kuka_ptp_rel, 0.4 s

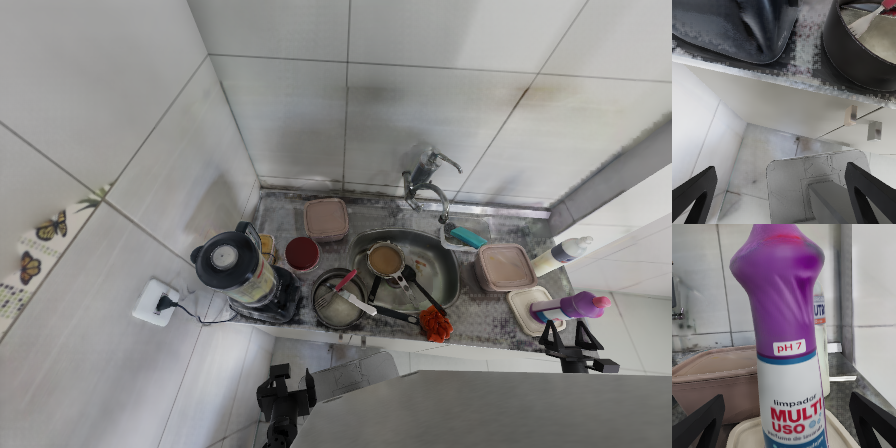R joints 25 0 -60 59 -49 42 74, 107 -638 235, 93 -28 25, -27 -96 -8, 89. L joints -57 10 -9 -124 3 26 -6, 189 168 257, 64 -9 -76, -13 -99 1, 89. Torso joints -45. Base. Head -15 60. Camera 175 43 1035, 48 -12 -87, -26 -97 0

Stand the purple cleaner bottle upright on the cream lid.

R: PTP_REL {A1 -0.57, A2 0.88, A3 -2.82, A4 0.09, A5 1.04, A6 -0.95, A7 1.28}
R: GRIP(90.0)
